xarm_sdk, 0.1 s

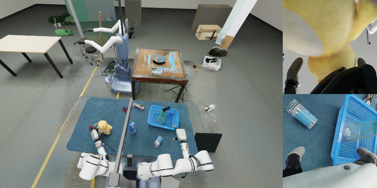R 328 -393 201, 43 39 -82, 88 1 47, 106, tips 0 67 144, -10 161 153, -14 80 84, -31 80 76, -48 86 70. L 394 342 148, 86 -51 10, 46 84 30, 100, tips 20 64 143, 30 157 144, 27 79 93, 41 82 81, 57 89 63. Camera -101 -62 1304, 64 0 -77, 2 -100 2
right.set_servo_cartesian([328.0, -393.2, 201.4, 150.1, -19.5, 101.7])
right.set_gripper_position(850)
right.move_thumb(-0.1, 66.6, 143.6)
right.move_index(-10.3, 161.4, 152.6)
right.move_middle(-14.2, 79.6, 83.9)
right.move_ring(-30.9, 80.0, 76.0)
right.move_little(-47.9, 85.6, 69.5)
left.set_servo_cartesian([393.8, 342.4, 147.5, 71.4, 71.5, 41.6])
left.set_gripper_position(800)
left.move_thumb(19.8, 63.9, 143.2)
left.move_index(30.0, 157.2, 144.0)
left.move_middle(27.5, 79.0, 92.6)
left.move_ring(41.2, 81.6, 80.5)
left.move_little(57.2, 89.4, 63.4)

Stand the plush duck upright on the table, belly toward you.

right.set_servo_cartesian([324.8, -386.8, 196.1, 150.2, -17.4, 103.4])
right.set_gripper_position(593)
right.move_thumb(-0.6, 81.1, 136.3)
right.move_index(-12.1, 142.5, 155.3)
left.set_servo_cartesian([384.2, 345.3, 155.1, 71.8, 71.5, 42.0])
left.set_gripper_position(850)
left.move_thumb(19.8, 64.1, 143.2)
left.move_index(30.1, 157.1, 144.0)
